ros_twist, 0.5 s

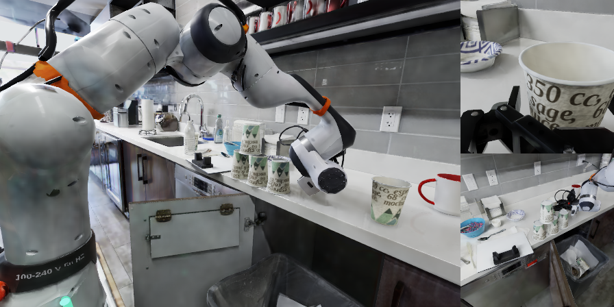R 834 -6 72, 82 55 -14, 56 -83 0, 88. Camera 4 -441 297, 63 75 -21, 77 -64 3

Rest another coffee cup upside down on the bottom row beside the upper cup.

twist: {linear: {x: 0.000, y: 0.000, z: 0.000}, angular: {x: 0.00, y: 0.00, z: 0.00}}
gripper: {position: 0.088}
